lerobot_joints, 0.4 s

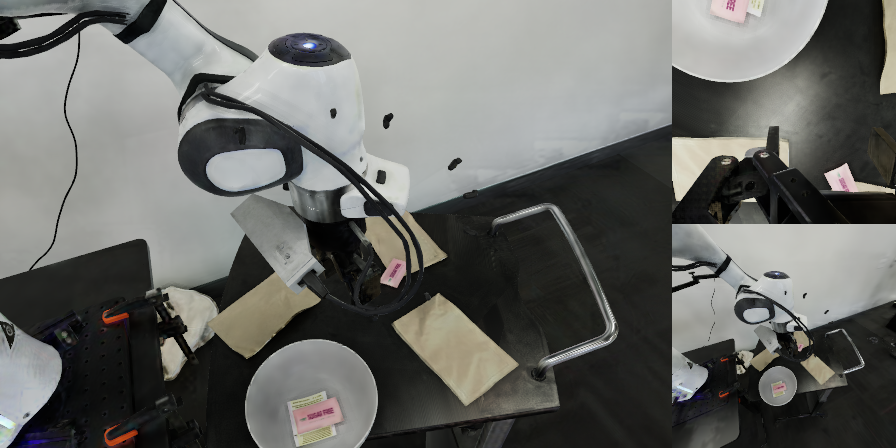R joints -22 8 10 -140 -1 150 -24, 487 -99 127, 3 1 -100, -21 98 0, 67. Camera 361 -481 632, 22 69 -69, 93 -37 -7
{"j1.pos": -22.4, "j2.pos": 8.0, "j3.pos": 10.4, "j4.pos": -140.1, "j5.pos": -1.5, "j6.pos": 150.4, "j7.pos": -24.3, "grip.pos": 76}

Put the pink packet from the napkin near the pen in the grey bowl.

{"j1.pos": -17.5, "j2.pos": 24.6, "j3.pos": 13.9, "j4.pos": -120.0, "j5.pos": -8.9, "j6.pos": 143.9, "j7.pos": -37.2, "grip.pos": 75}
